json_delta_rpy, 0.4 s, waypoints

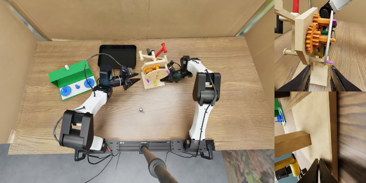R 413 -126 24, -8 82 -57, 1 -57 -82, 0. L 366 37 179, 31 -92 -25, -94 -33 4, 29. Camera 33 34 893, 33 1 -94, -1 -100 -1

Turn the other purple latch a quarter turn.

{"right": {"position": {"x": -6.7, "y": -11.8, "z": -26.6}, "rotation": {"roll": -5.4, "pitch": 1.4, "yaw": 1.2}}, "left": {"position": {"x": -2.5, "y": -13.9, "z": -10.8}, "rotation": {"roll": -1.8, "pitch": -1.9, "yaw": -7.2}, "grip": 0.33}}
